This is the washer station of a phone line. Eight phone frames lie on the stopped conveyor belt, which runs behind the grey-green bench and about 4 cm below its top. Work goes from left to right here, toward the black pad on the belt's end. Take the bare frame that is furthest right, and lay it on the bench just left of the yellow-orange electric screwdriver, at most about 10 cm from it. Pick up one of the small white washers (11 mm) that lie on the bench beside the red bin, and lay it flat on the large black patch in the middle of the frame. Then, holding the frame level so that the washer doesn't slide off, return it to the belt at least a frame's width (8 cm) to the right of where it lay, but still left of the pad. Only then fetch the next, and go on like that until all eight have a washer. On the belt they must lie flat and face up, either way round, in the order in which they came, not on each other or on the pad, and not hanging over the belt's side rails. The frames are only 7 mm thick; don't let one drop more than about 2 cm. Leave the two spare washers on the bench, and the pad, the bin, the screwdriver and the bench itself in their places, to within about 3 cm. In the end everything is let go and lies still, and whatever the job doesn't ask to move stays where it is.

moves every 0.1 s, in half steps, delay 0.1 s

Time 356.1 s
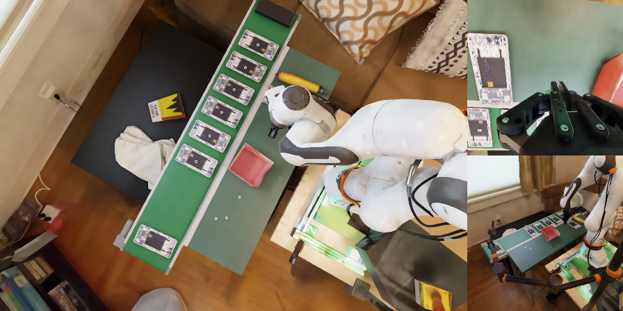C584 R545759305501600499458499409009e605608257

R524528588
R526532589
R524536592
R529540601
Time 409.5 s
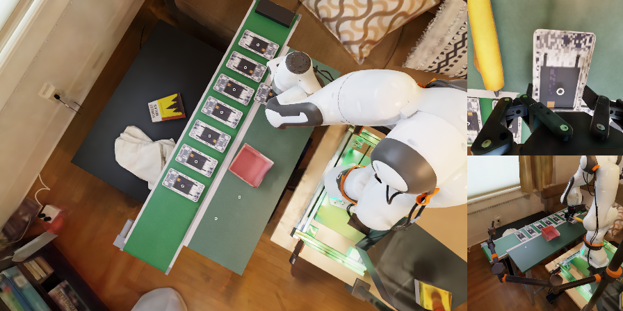C584 R546765330499600500460500408080e589613268

R466466430
R462472430
R452472421499506497490
R459474431
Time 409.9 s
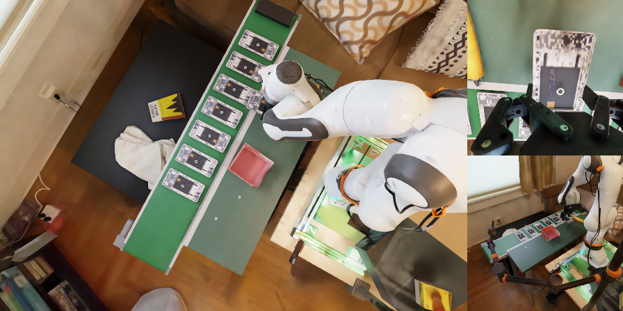C584 R538761322499600500460500408080e592611264

R457476430
R455476429
R449474424
R458476437
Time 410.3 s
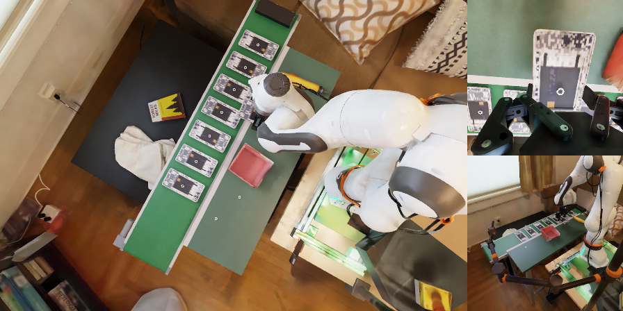C584 R531760314499600500459499409080e592611261

R454478437
R451478438
R442480434
R453482444
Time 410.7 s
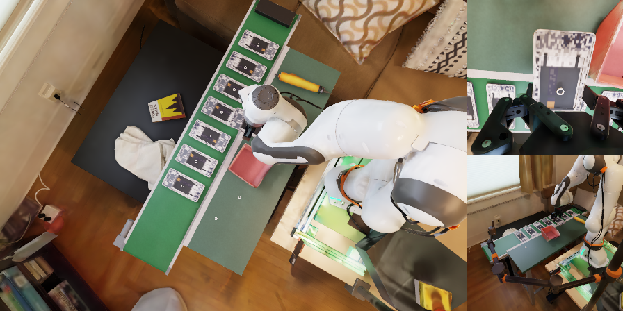C584 R522758303498600499459499409080e592610258

R450484442502504496490
R449488444502504495490
R440490438502504495490
R451494449502504495490
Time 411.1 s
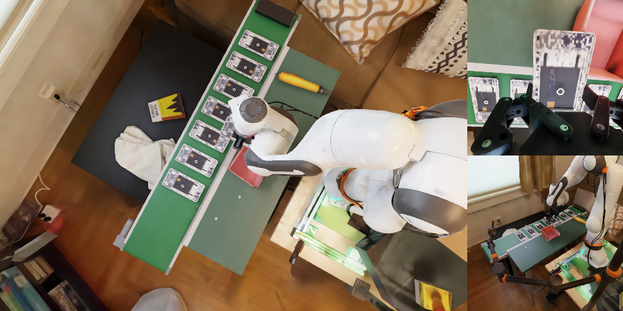C584 R513756294498600499459498409080e590610256

R447498447501504494490
R447500447501504494490
R440500440502504495490
R448500450502504495490
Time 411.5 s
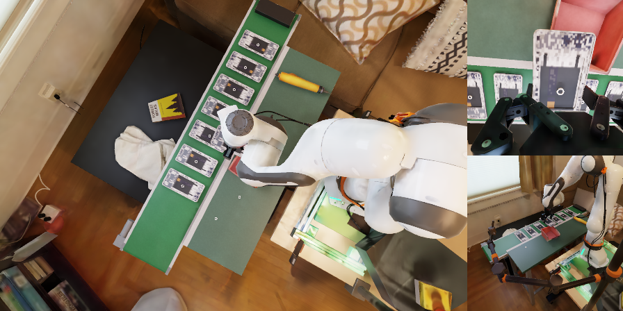C584 R505755286498600499458498409080e587611255

R446502445502504495490
R443504446502504495490
R437504441502504495490
R449504453503504493490
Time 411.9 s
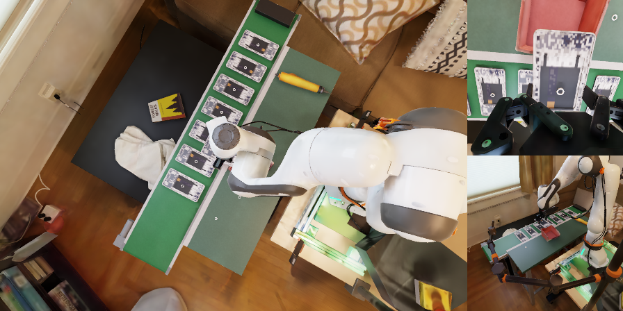C584 R497756278497600499458498409080e583613254

R445506451503504493490
R444506450503504493490
R436508442504504495490
R446506454504504495490
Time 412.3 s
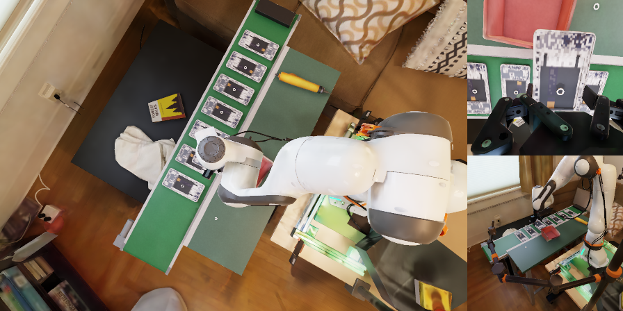C584 R489756269498600498457497410080e578615252

R445510451504504495490
R444510450505504494490
R435512444505504494490
R446510454505504494490
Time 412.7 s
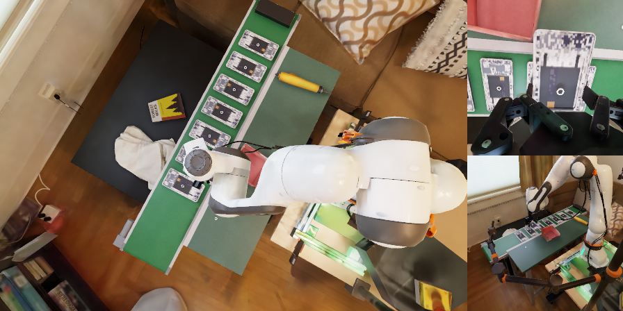C584 R479758260498600498457497410080e572618251

R443514452504504495490
R441516451506504496490
R434516446507504494490
R446514455507502494490
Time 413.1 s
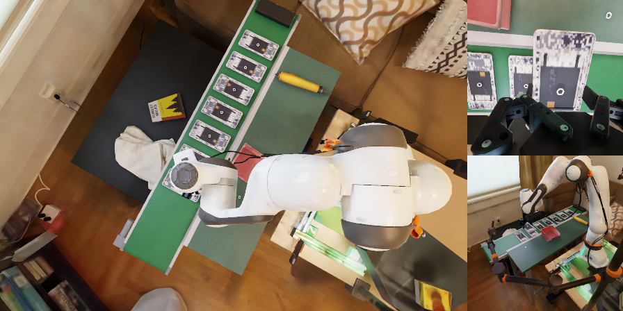C584 R471759251498600497456497410080e565622249

R443518452507502494490
R440522453506504496490
R434524448506504496490
R445522457506504496490
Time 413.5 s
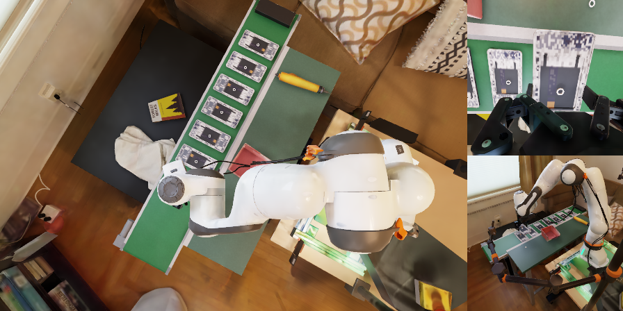C584 R462762243498600497456497410080e559627246

R443526456507504494490
R439532455507504494490
R433536450509504495490
R444532459508504497490
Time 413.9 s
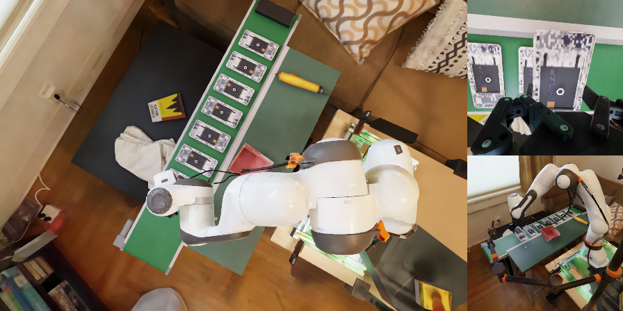C584 R455766235499600497456496410080e553633244

R444542459508504497490
R446550460508504497490
R442558458508502497490
R451548467508502497490
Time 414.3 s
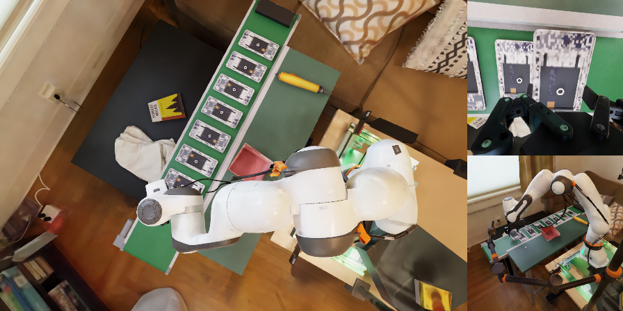C584 R447772228499600497455496411080e547641241

R460556477508502497490
R471558487508502497490
R476558494508504497490
R482552496508504497490
